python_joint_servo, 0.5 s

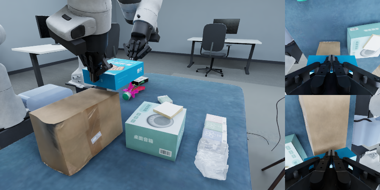R joints 39 -4 -35 -131 16 108 51, 418 -161 226, -33 29 -90, -92 12 37, 1. L joints -15 -7 0 -140 -43 129 -115, 437 35 227, -6 -53 -85, 99 -11 0, 1. Camera 751 -520 373, -40 82 -41, 90 44 1
right.servo_j([0.677, -0.074, -0.617, -2.285, 0.286, 1.890, 0.892])
right.gripper.move(0.001)
left.servo_j([-0.258, -0.124, -0.001, -2.442, -0.746, 2.254, -2.000])
left.gripper.move(0.001)

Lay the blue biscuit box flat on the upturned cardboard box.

right.servo_j([0.617, -0.153, -0.660, -2.320, 0.261, 1.829, 0.807])
right.gripper.move(0.000)
left.servo_j([-0.354, -0.128, -0.108, -2.434, -0.844, 2.319, -2.113])
left.gripper.move(0.000)
